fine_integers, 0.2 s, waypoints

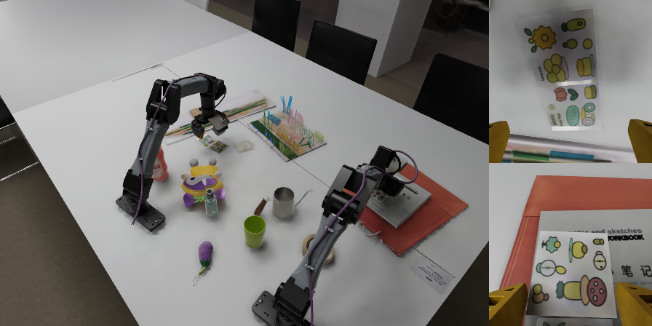R 640 -332 61, 75 -20 -63, -26 -97 0, 66. L 447 382 62, -1 0 -100, -99 14 1, 91. Camera -357 -445 956, 57 45 -69, 62 -78 0
63987,-33223,6148,27179,-3538,12866,6627,44683,38188,6227,20490,-23679,-54,9078

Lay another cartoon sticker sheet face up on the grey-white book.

64919,-33490,4863,27143,-3588,13050,5534,44682,38187,6221,20484,-23675,-57,9050
